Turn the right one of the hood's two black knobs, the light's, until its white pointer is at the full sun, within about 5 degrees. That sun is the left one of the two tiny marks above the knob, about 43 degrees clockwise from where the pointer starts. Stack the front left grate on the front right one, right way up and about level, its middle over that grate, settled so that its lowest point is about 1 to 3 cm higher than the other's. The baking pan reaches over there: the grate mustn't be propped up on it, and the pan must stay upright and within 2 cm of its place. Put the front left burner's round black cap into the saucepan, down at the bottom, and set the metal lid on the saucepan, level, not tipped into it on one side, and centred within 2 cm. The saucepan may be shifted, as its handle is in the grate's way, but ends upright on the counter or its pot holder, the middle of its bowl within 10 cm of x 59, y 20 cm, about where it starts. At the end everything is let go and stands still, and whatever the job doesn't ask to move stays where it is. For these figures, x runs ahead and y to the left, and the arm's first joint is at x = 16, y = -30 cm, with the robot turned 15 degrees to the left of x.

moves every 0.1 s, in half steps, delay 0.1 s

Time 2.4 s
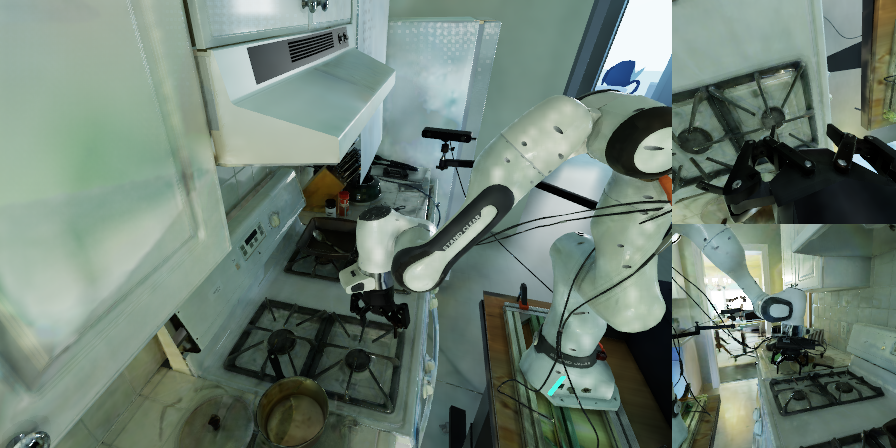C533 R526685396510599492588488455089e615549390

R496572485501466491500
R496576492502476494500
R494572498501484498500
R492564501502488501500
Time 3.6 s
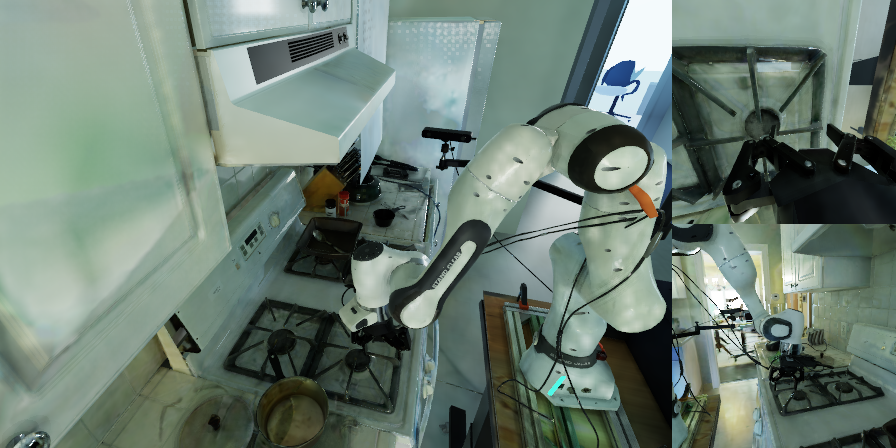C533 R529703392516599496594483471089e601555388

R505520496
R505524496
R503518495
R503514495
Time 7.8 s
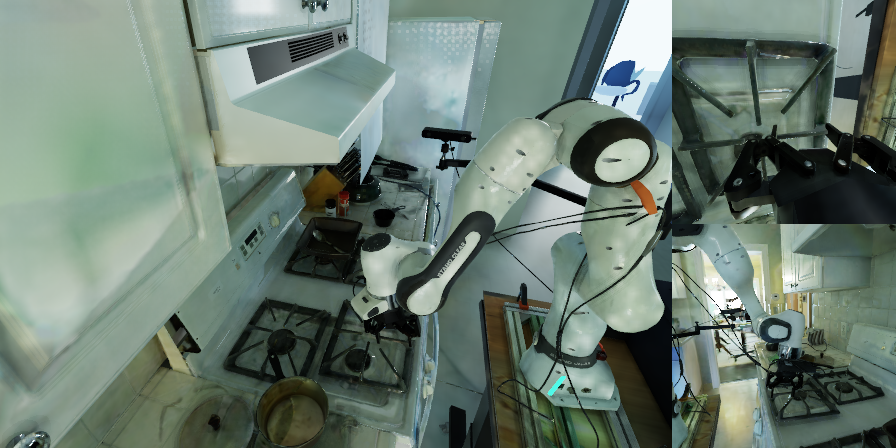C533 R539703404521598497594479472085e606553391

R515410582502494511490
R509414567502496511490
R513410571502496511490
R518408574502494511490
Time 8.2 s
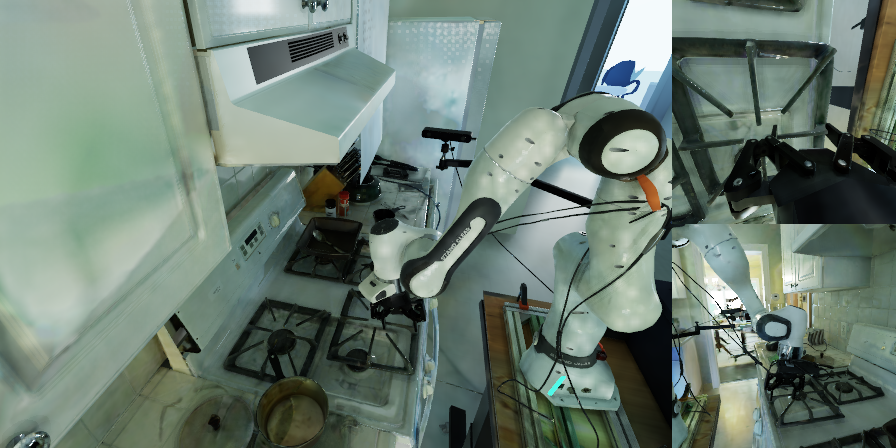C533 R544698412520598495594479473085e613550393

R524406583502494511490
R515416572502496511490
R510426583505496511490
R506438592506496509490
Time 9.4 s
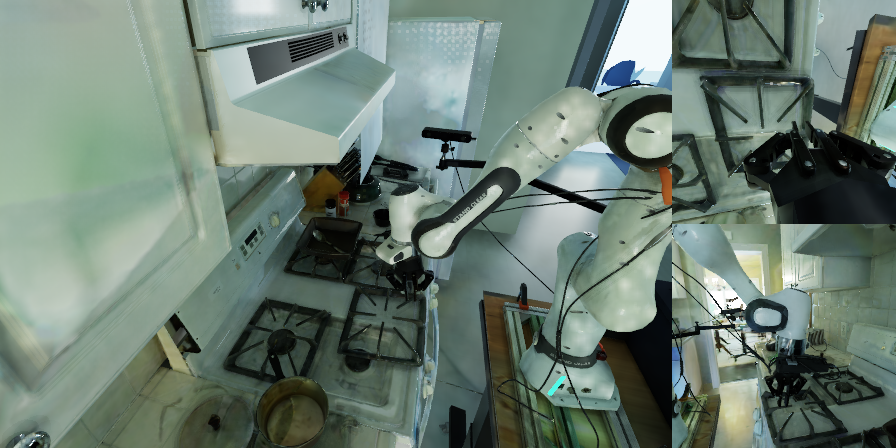C533 R553687430515599493596484477016e627547395

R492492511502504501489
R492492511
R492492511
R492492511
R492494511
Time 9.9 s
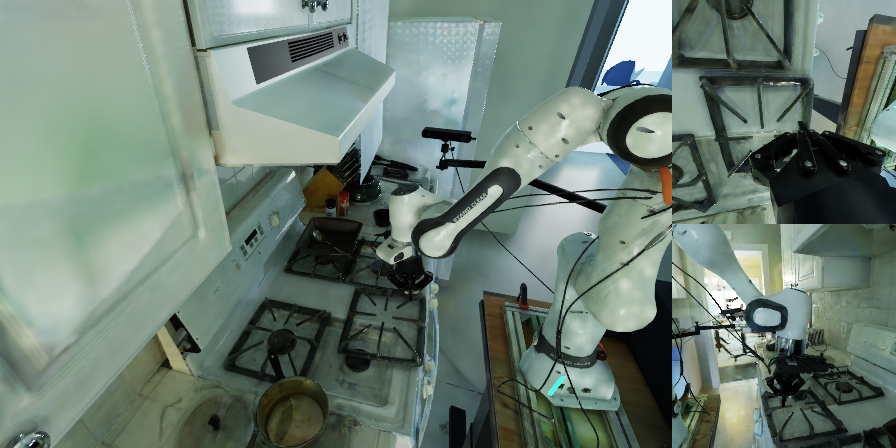C533 R553686430515599493596484477000e628547395

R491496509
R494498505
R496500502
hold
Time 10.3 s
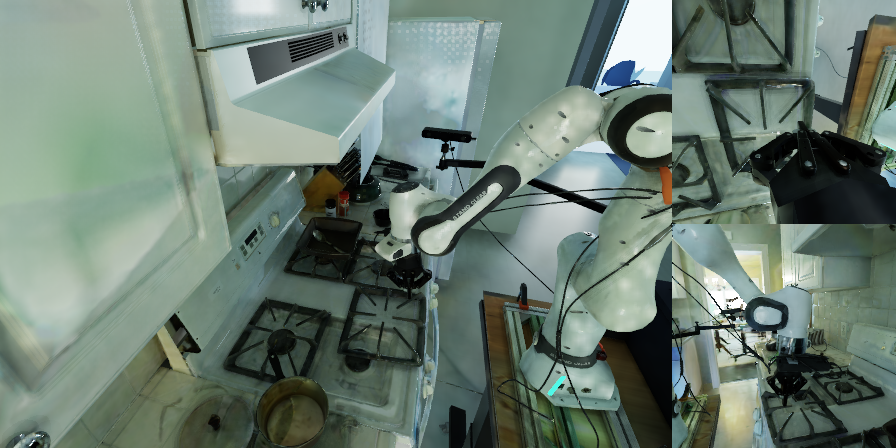C533 R552685432514599493596485475000e628547395

hold
hold
hold
hold
R486502482502500494540
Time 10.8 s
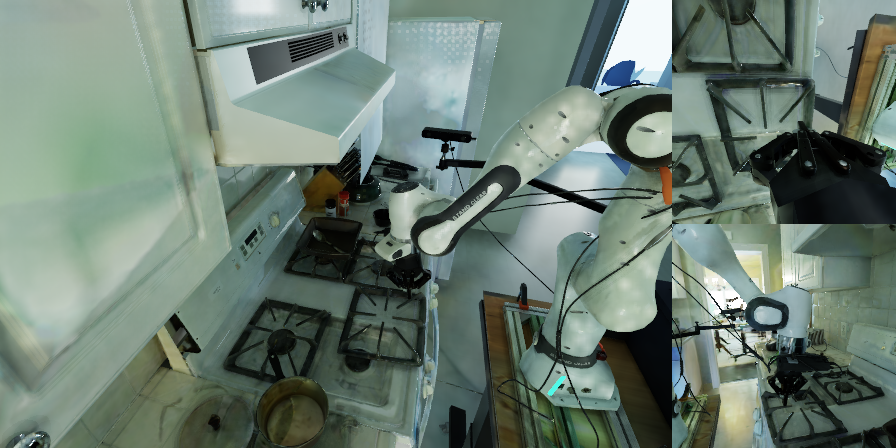C533 R552685431514599493596485475000e628547395

R474502467503502490540
R465502456505502486540
R467504460505502489540
R475514473504502491540
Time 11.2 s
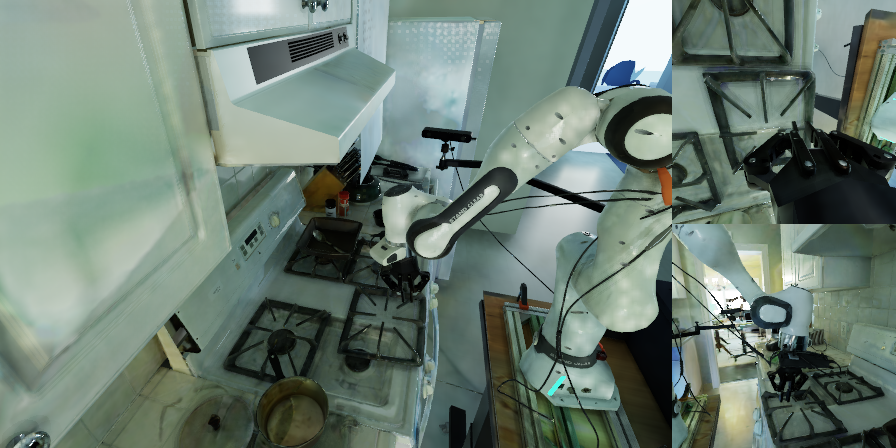C533 R549685426518598494595481474031e624547395

R486522485503502492540
R493526493502500494540
R495526494502500497540
R493524493501500498531
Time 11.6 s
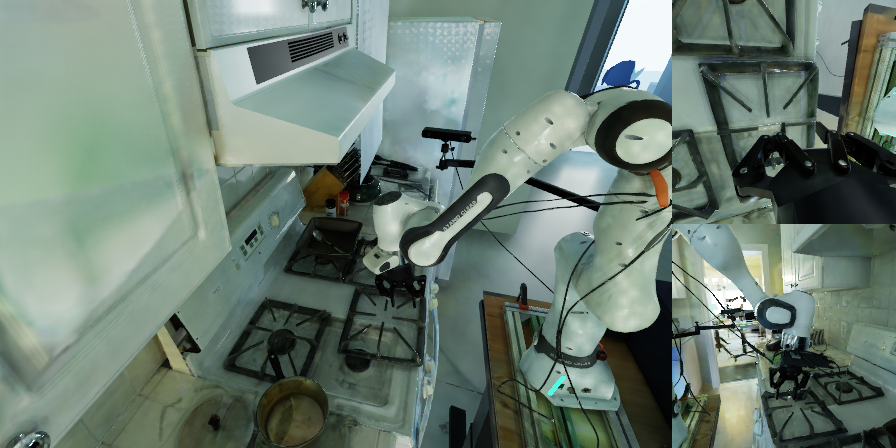C533 R547688424522597495594477473067e620548395

R491522491501500498522
R489520492502500501513
R489520492
R487516494
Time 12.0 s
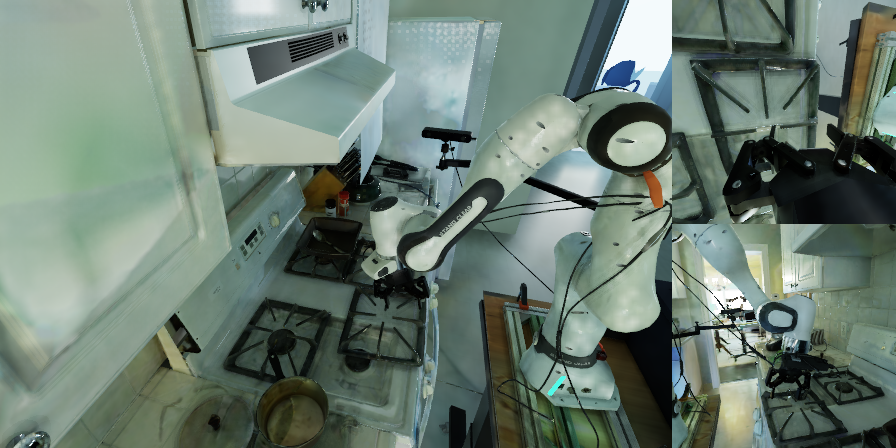C533 R548690423524597495593475473089e617549395

R488512496
R487510498
R487508498
R487506498
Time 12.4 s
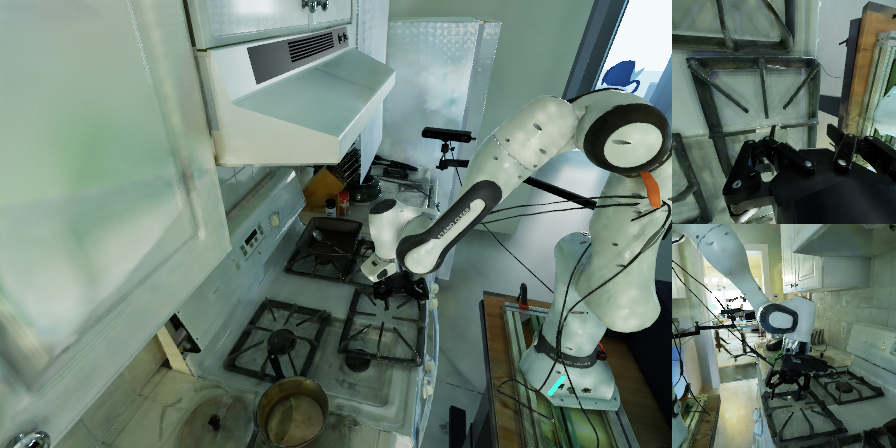C533 R547691423524597495593475473089e616549395

R492506497
R497504498
hold
hold
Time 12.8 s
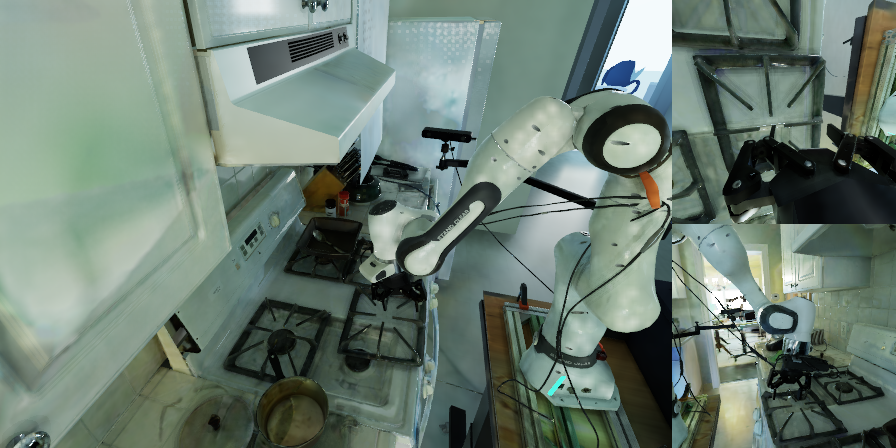C533 R546692422523597496594477473089e616549395

R504502501
R506500499
R504500498
hold
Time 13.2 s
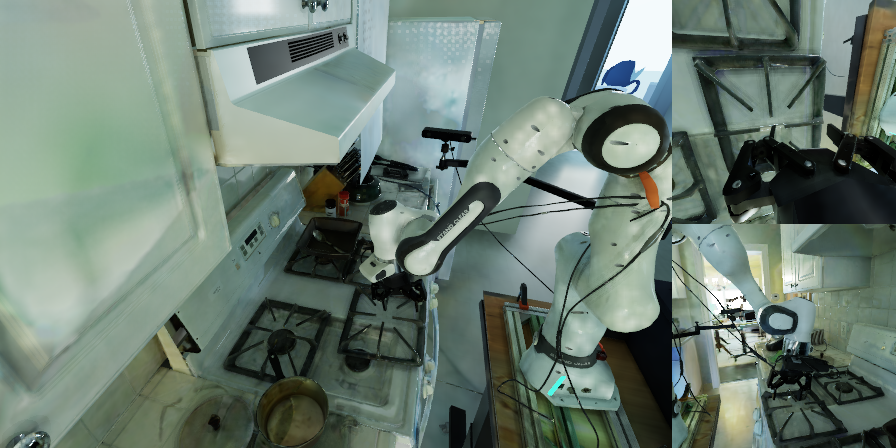C533 R546692422522597495593477472089e615549395

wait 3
R509516494500498497500
R515530489
R515534489
R517532490
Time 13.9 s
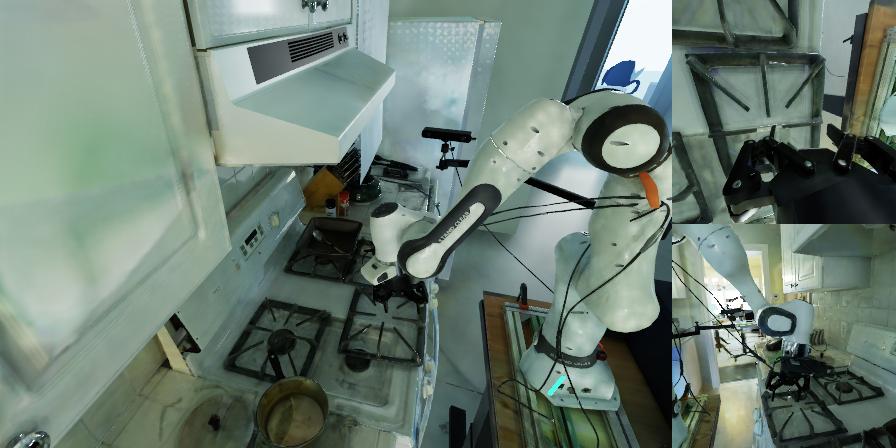C533 R547694421523597495593477473089e615549395

R519524491
R519518494
R518512496
R512514496
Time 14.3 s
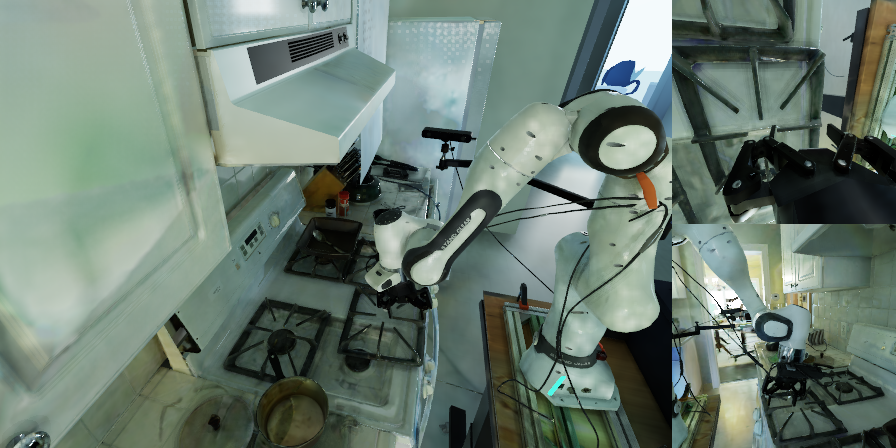C533 R550697420523597495593476473089e614550395

R507514497
R506512499
R506516499
R506520499
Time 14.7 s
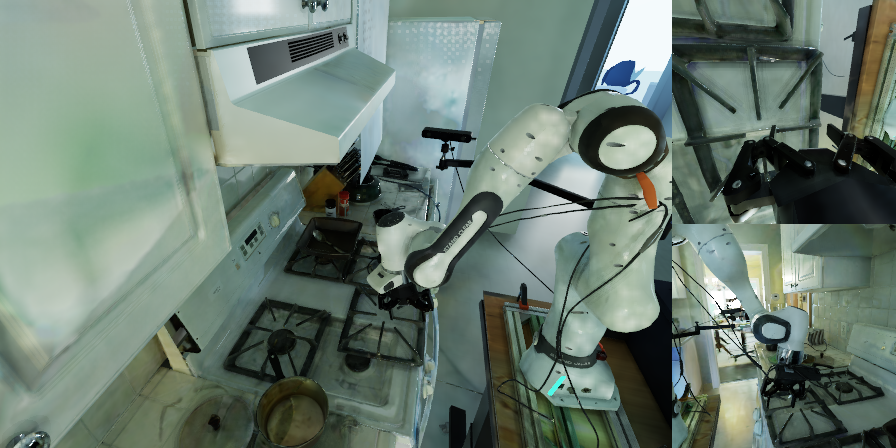C533 R551699420523597495594477473089e614550395

R504524501
R504522501
R503518500
R503512500
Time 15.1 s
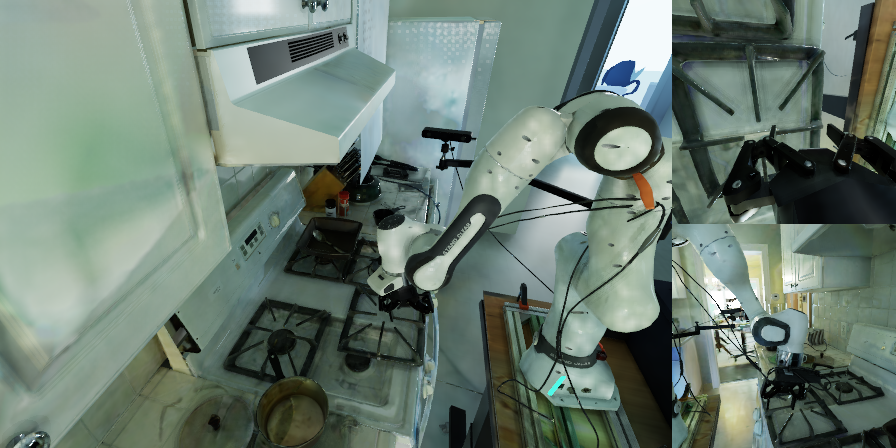C533 R551701420523597495593477473089e613550395

R503508500
R502506501
R502506501
R502506501
R500504500
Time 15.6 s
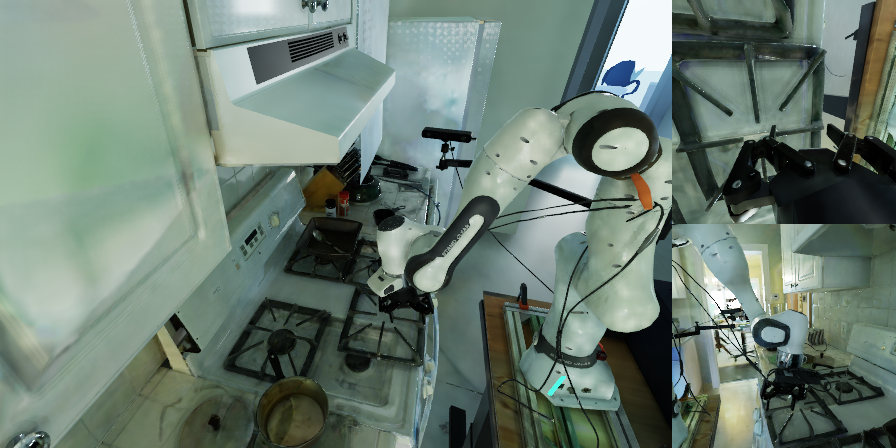C533 R551701420523597496593477473089e612551395

hold
hold
hold
hold
hold
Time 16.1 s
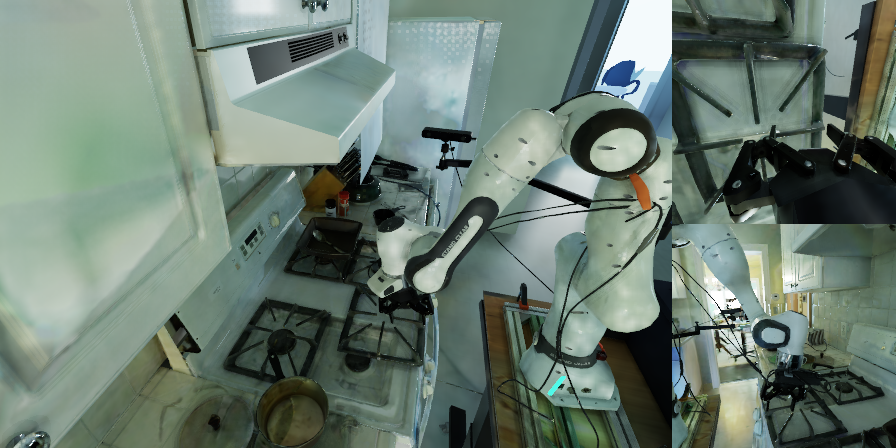C533 R551702420523597496593477473089e611551395

hold
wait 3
R500502500498498503500
R501508498498498506500
R501508498498498506500
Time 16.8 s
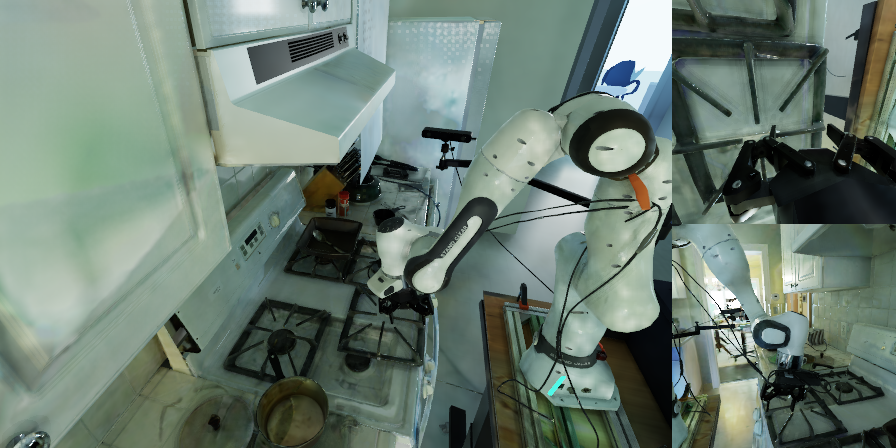C533 R551702419523597495594476474089e611551395

R502508501501500506500
R500506503501500506500
R500506503501500506500
R500504503501500506500
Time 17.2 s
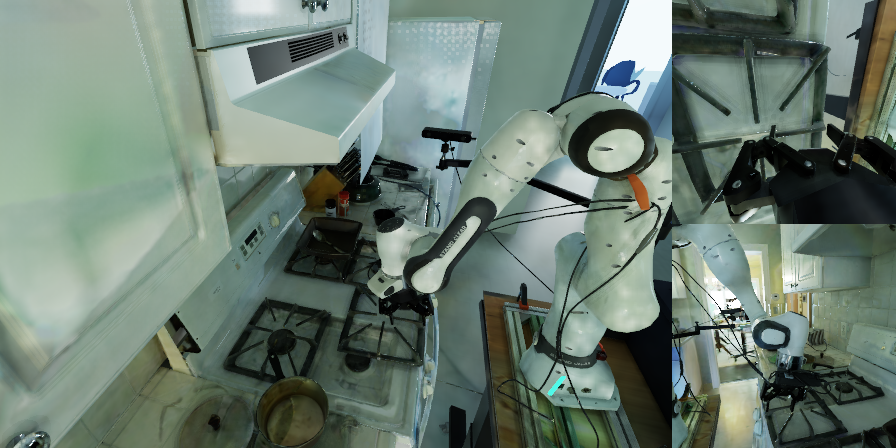C533 R551703419523597494594476475089e611551395

R500504503501500506500
R503504502
R503502502
hold
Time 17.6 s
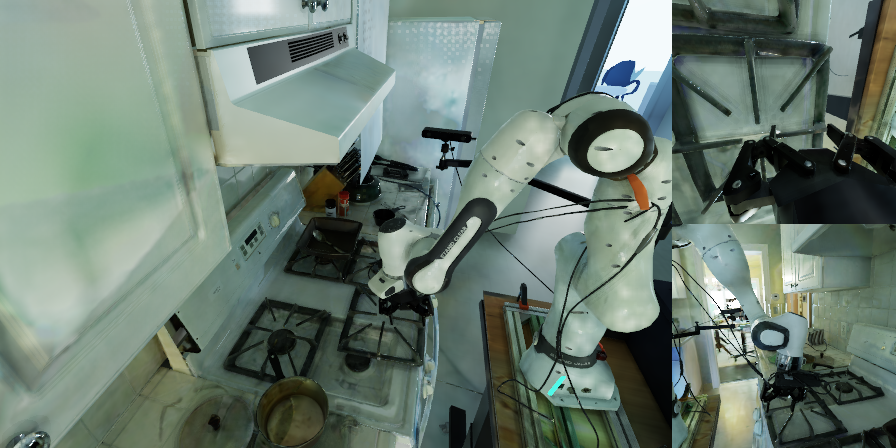C533 R551704419521598494594478474089e611551395

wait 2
R500496497
R501496498
R501496498
R501496498
R501496498
hold
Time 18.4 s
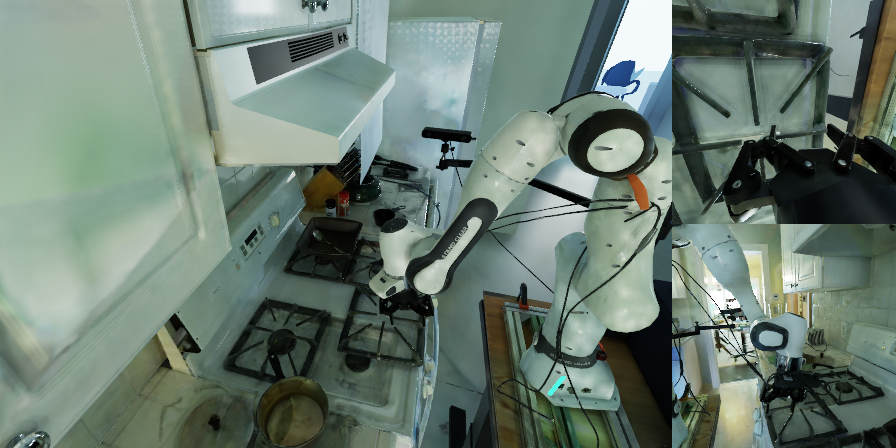C533 R551703420521598495594479474089e611551395

hold
hold
hold
hold
R501500498500500500460
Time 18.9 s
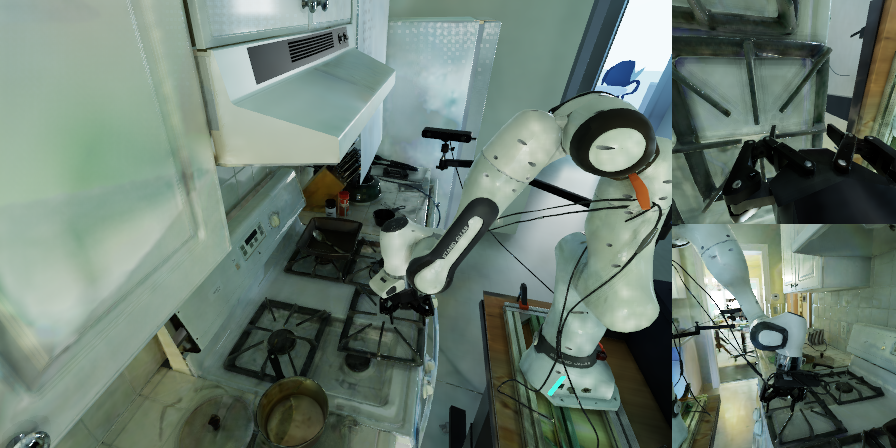C533 R552703419520598495594479474089e611551395

R501500498500500500460
R504502498501500498460
R507502497500500497460
R507502497500500497460
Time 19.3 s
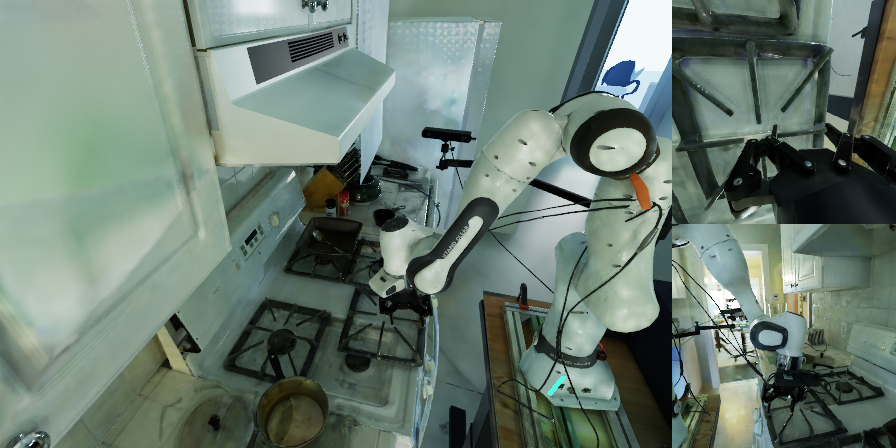C533 R551703420520598495595480475084e612551395

R507502497500500497460
R507502497
R507502497
R507502497
R507502497
R507502497
R507502497
R507502497
R507502497
R507496497
R507490497
R507478497500500500490
R506466499
R506456499
R506446499
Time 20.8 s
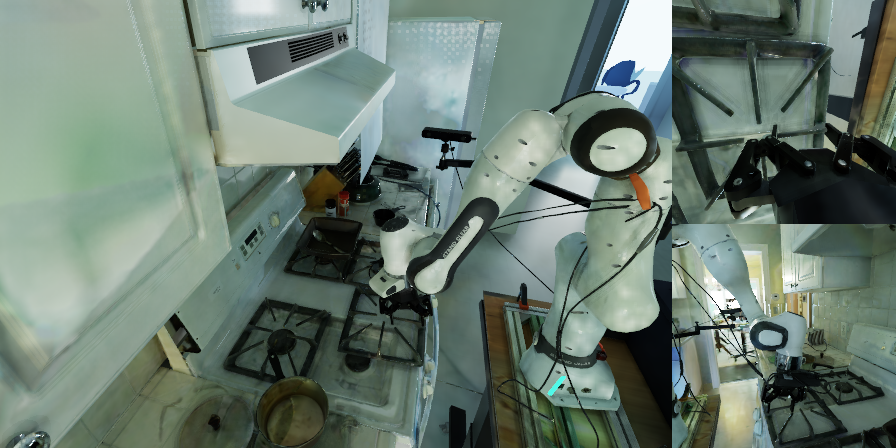C533 R551703420520598495595480475084e612551395

R504448498
R503450500
R503454502
R498458506
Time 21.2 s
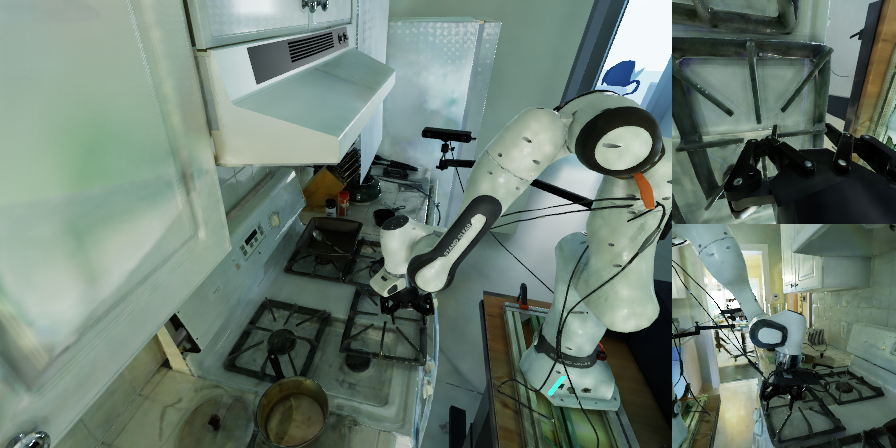C533 R554702418522597493594477477084e614550395

R483458510504502508490
R476460513504502508490
R478468514504500508490
R486480510
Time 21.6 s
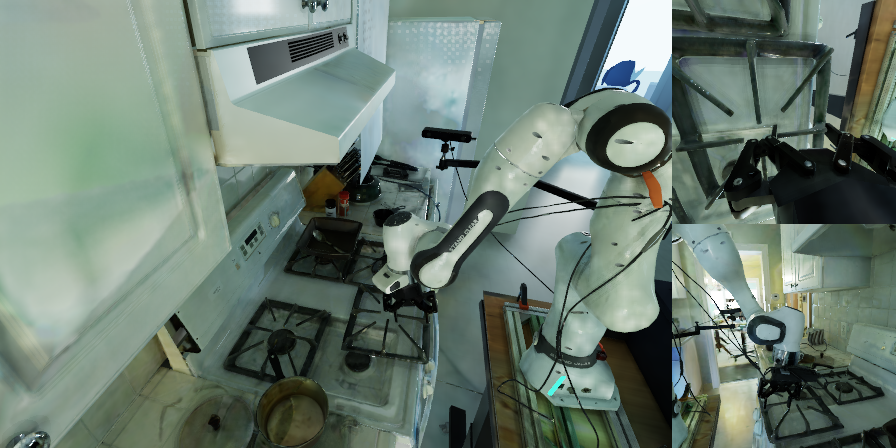C533 R553698418520598494595479475084e617549395

R493494507
R498504503
R499510502
R500510500
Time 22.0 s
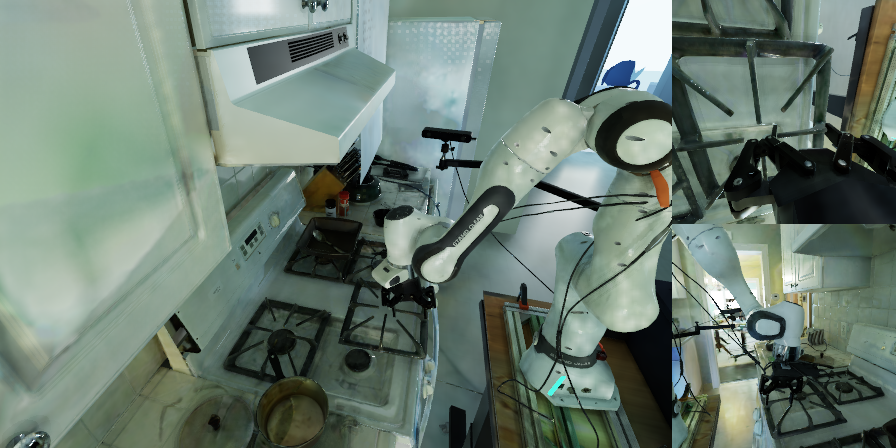C533 R552695419518598495595481475084e620548394

R499510502
R497508500
R496508502
R494504501
R492502501
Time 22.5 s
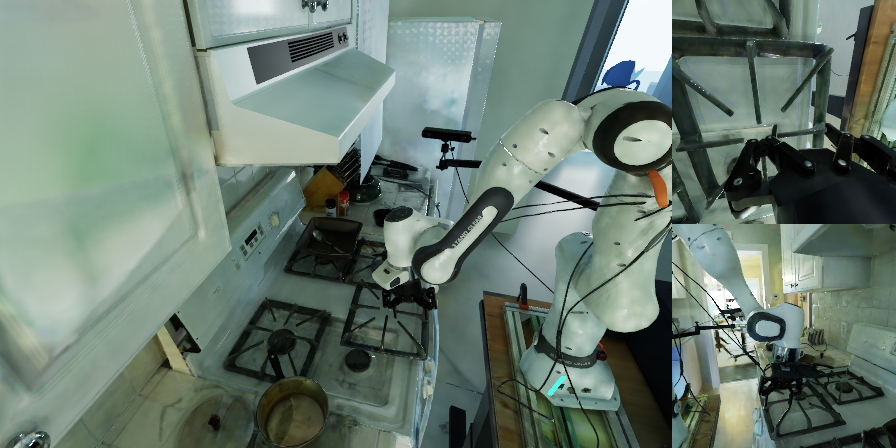C533 R553696419520598495595480475084e619548394

R492500501
R490500503
R492500501
R493500500
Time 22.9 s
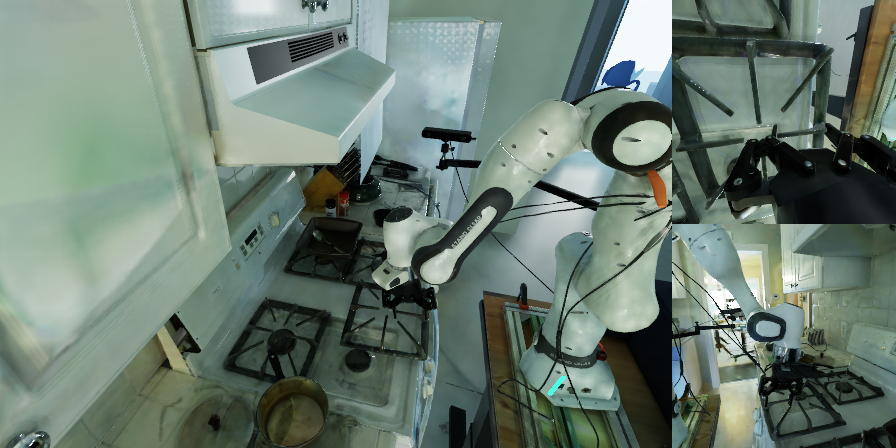C533 R552696419519598495595480475084e619548394

R496502499
hold
hold
hold
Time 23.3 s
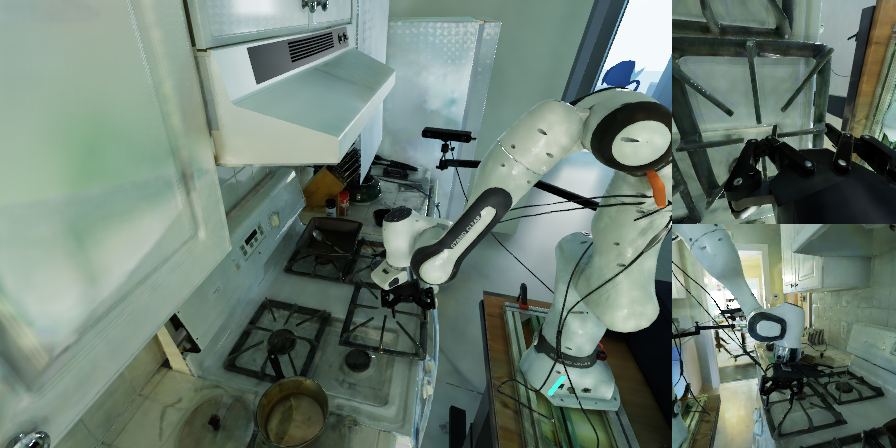C533 R551696419519598495595480475084e619548394

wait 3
R500476500
R500452500500500503490
R504430512
R509410521499498504490
R521424547
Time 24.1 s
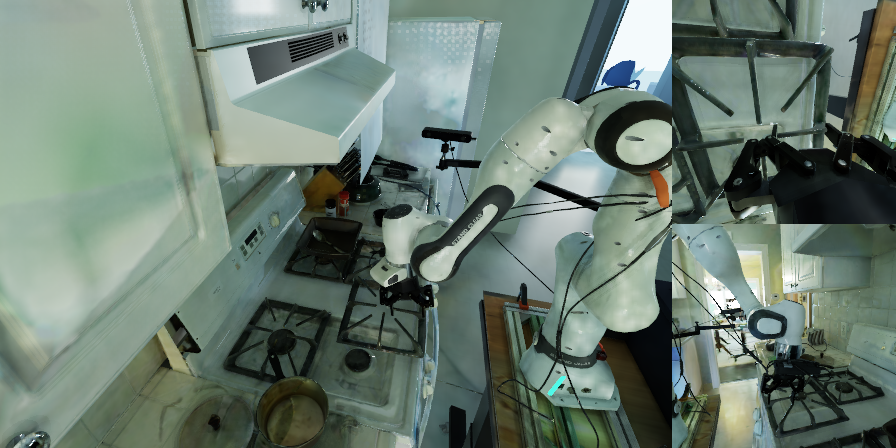C533 R550693420517598496595482476084e621548394

R529442570
R534464576
R536480584
R534488588
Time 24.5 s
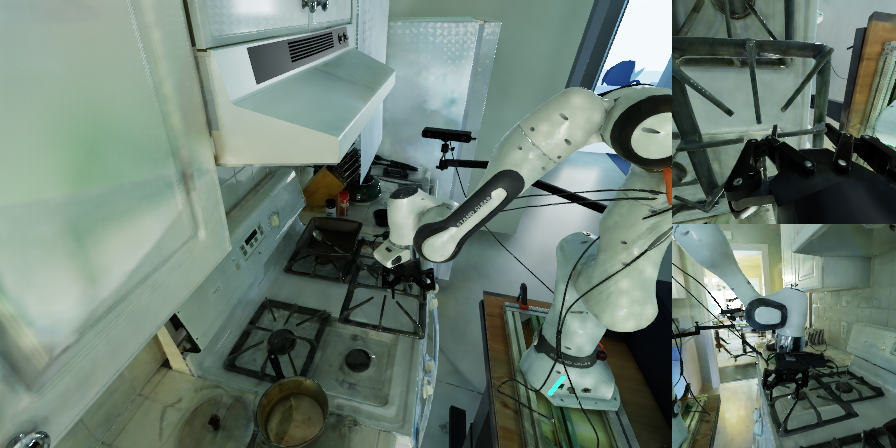C533 R552686430514599496596485475084e628547395

R528490581
R525492586499496494490
R522494589499496494490
R520494585497496493490
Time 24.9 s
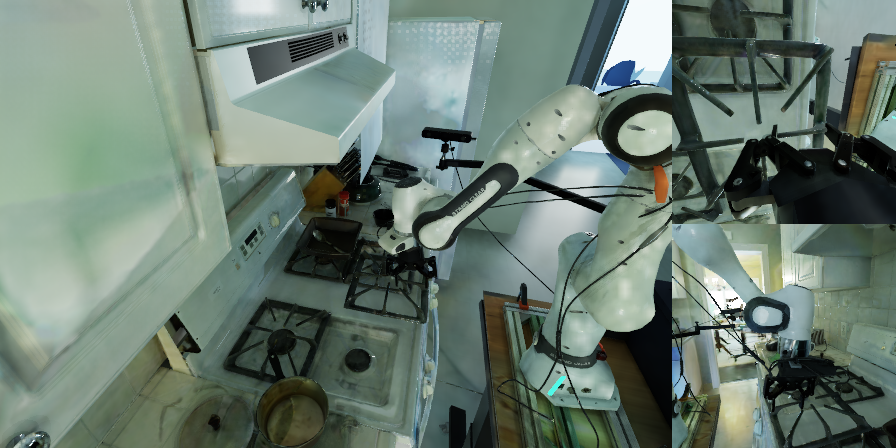C533 R556685442514599496596485475084e628547397

R521496588497498493490
R522496594496498495490
R520496585496496495490
R521498588496496495490
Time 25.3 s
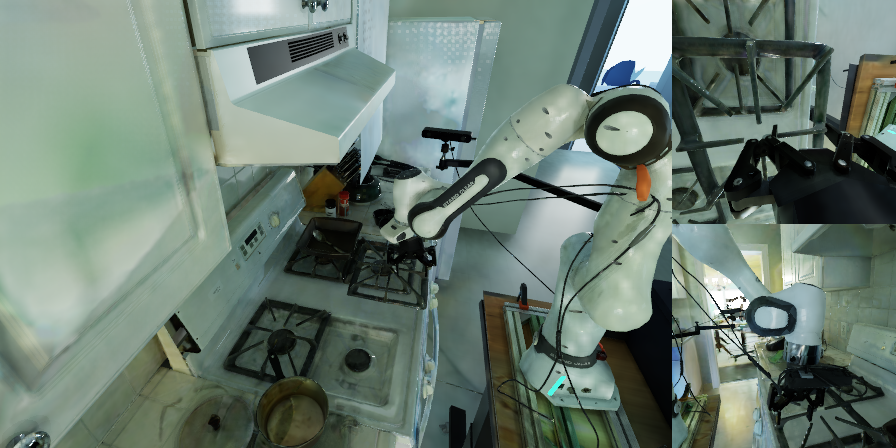C533 R559685457514599497596485475084e624548400

R521498588496498495490
R517500580495498497490
R517508580495498497490
R514514574492498497490
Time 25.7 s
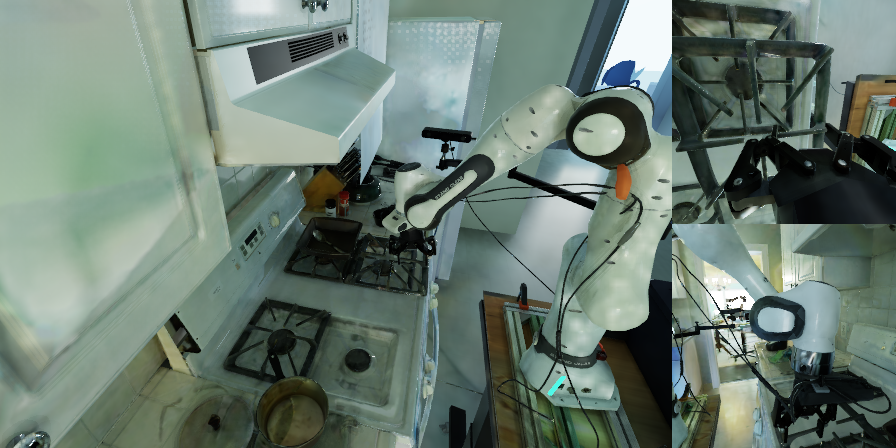C533 R562686468515599498596485475084e620549403

R510516566492500497490
R506516553492500497490
R503516544494500498490
R501516533493500500490
